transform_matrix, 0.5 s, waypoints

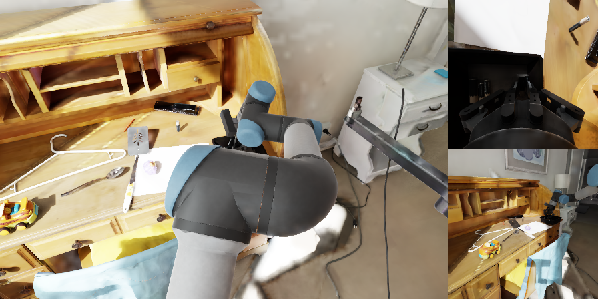R 797 -383 33, 30 15 -94, 95 -18 27, 22. Camera 126 -7 759, 64 -32 -70, -44 -90 1
matrix: 0.128 0.946 0.298 0.797 0.973 -0.178 0.149 -0.383 0.194 0.270 -0.943 0.033; gripper: 0.022

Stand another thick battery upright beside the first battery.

matrix: 0.245 0.934 0.261 0.781 0.948 -0.287 0.138 -0.377 0.204 0.214 -0.955 0.032; gripper: 0.012
